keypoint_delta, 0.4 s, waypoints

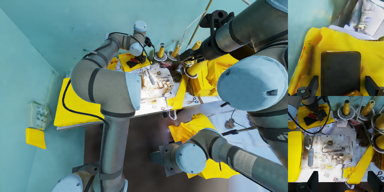R 237 311 370, -10 88 46, 98 0 21, 88. L 19 624 718, 5 98 21, 65 13 -74, 82. Camera 740, 9 86 50, 99 -10 0

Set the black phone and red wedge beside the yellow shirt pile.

L500503501479495525522503476
